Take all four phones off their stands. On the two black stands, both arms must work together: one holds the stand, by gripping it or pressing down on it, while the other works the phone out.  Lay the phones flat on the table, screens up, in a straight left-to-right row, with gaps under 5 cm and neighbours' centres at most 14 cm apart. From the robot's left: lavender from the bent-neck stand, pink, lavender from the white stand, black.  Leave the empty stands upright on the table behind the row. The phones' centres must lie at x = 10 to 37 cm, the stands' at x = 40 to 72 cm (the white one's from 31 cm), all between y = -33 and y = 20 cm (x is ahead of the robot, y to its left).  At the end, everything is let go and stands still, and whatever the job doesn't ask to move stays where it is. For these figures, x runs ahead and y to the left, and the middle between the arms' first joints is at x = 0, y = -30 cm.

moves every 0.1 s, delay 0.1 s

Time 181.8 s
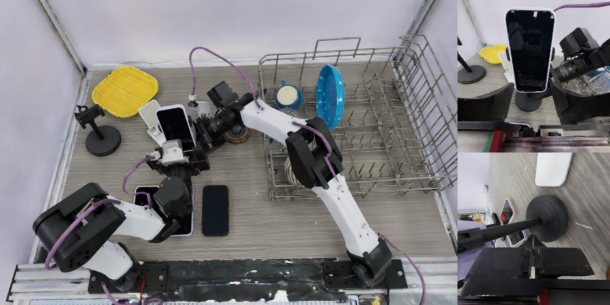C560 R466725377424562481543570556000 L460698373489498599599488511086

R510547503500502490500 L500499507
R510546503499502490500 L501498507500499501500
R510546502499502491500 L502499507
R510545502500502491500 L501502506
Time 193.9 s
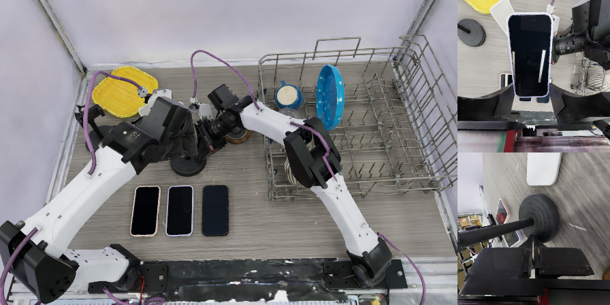C560 R466729378425564482545569556000 L458682362497578562599493513076

R512539499499502490500 L502486489477504496490
R512540499499502490500 L502484488477505496490
R512540499499502490500 L502482490477504496490
R512540499499502490500 L502482489477504497490
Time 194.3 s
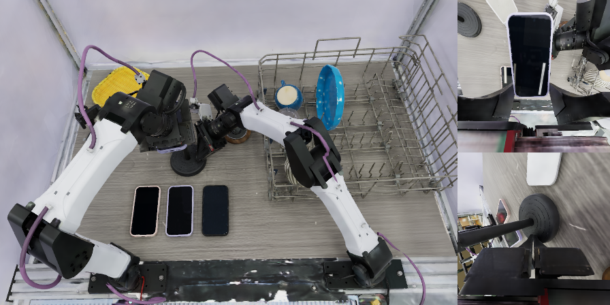C560 R466729378425564482545569556000 L458678363500588547599492514076

R512540499499502490500 L502483484483504497490
R512539499499502490500 L502484478488503498490
R512540499499502490500 L502483471492503498490
R512540499499502490500 L503477472495502498490
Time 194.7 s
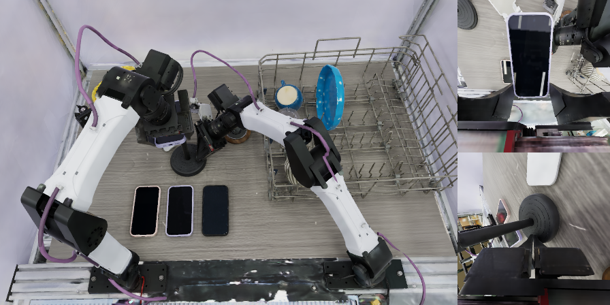C560 R466729378425564482545569556000 L457673362502593535599493514076

R512540499499502490500 L504480479497502497490
R512540499499502490500 L505486483498501497490
R512540499499502490500 L504492487498501497490
R512540499499502490500 L504493488498500497490
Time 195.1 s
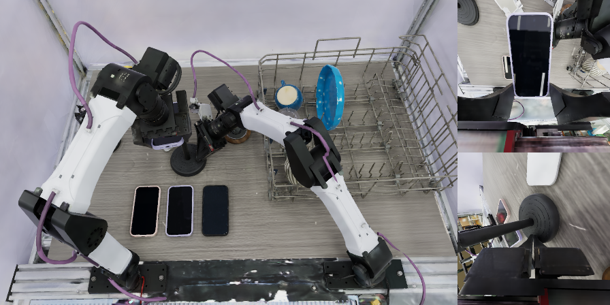C560 R466729378425564482545569556000 L457670359502594534599493513076

R512540499499502490500 L505493489498500497490
R512540499499502490500 L505493489498500497490
R512540499499502490500 L504492491499500497490
R512540499499502490500 L503493494
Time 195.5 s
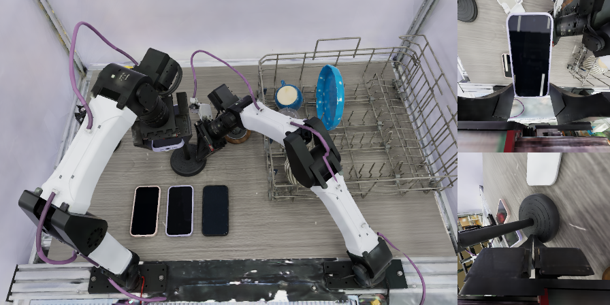C560 R466729378425564482545569556000 L458670357503595532599493513076

R512540499499502490500 L502495497
R512540499499502490500 L501497499
R512540499499502490500
R512540499499502490500
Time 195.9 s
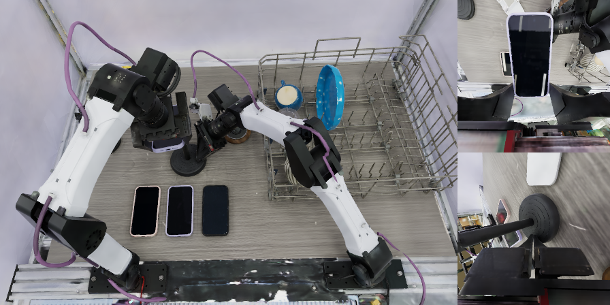C560 R466729378425564482545569556000 L458668356505594533599491513076

R512540499499502490500 L500502502
R512540498499502490500 L500502502
R512540498499502490500 L500502502
R512540499499502490500 L500502502
R512540499499502490500 L500502502
R512540499499502490500 L500502501
R512540499499502490500 L500502502
R512540499499502490500 L500502501
R512540499499502490500 L500502501
R512540499499502490500 L500502501
R512540499499502490500 L500502501
R512540499499502490500 L500502501
R512540499499502490500
R512540499499502490500
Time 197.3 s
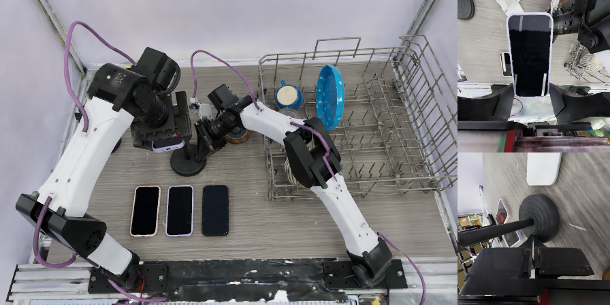C560 R466729378425564482545569556000 L458667356505594533599490513076

R512540499499502490500
R512540499499502490500
R512540499499502490500
R512540499499502490500
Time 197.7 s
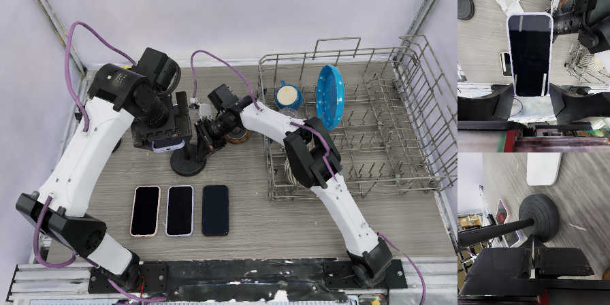C560 R466729378425564482545569556000 L458668356505594533599491513076

R512540499499502490500
R512540499499502490500
R512540498499502490500 L496497490502500500490
R512540499499502490500 L491493479504499499490
R509531499499501492500 L477492476509498498490
R507523499499501494500 L464488478515497497490
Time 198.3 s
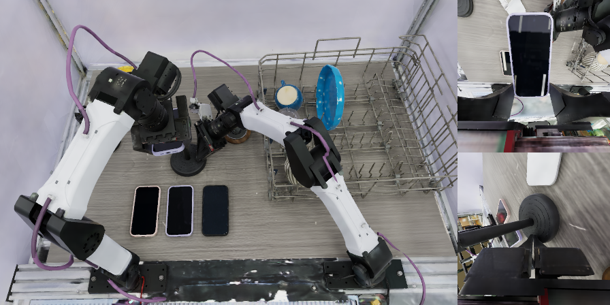C560 R466729378425564482545569556000 L458669353504595532599491513076

R506520499499501495500 L463488486516497498490
R504513499500501496500 L461497493514498500490
R502506499500500498500 L463508499511500503490
R500501499500500500500 L463517500509502504490
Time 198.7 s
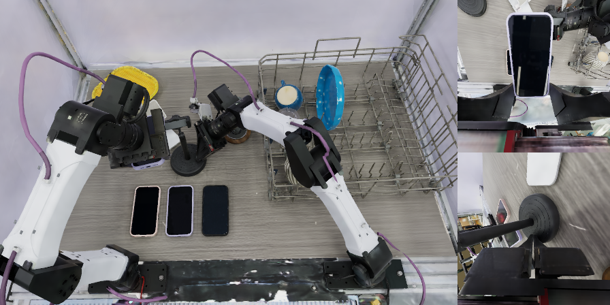C560 R466729378425564482545569556000 L447667345506590544598487515076

R500495500 L466521497506504504490
R501489500 L471522495506507503490
R501484500 L476523494504508503490
R506478501 L479527493502509502490
